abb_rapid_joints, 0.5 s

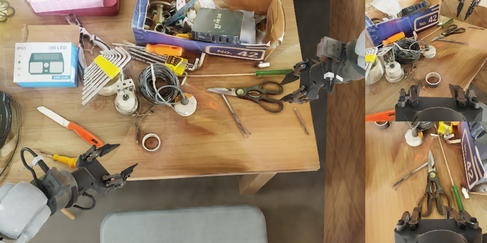R joints 34 37 -108 81 54 -7 -39, 492 -249 65, 7 41 -91, 98 -18 -1, 44. L joints 82 -38 -14 -118 -22 27 19, 345 129 90, 49 -58 -65, -76 -64 0, 62. Camera 116 11 1077, 29 -1 -96, -5 -100 0
T_ROB_R: MoveAbsJ [34.3,37.0,-107.6,81.2,53.7,-7.0,-39.0], vmax, fine, tool0;
T_ROB_R: g_MoveTo 44.0;
T_ROB_L: MoveAbsJ [82.1,-38.1,-13.8,-118.3,-22.1,26.6,18.8], vmax, fine, tool0;
T_ROB_L: g_MoveTo 61.5;

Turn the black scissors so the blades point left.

T_ROB_R: MoveAbsJ [41.4,31.1,-109.1,87.4,51.4,-9.7,-41.8], vmax, fine, tool0;
T_ROB_R: g_MoveTo 43.7;
T_ROB_L: g_MoveTo 61.8;
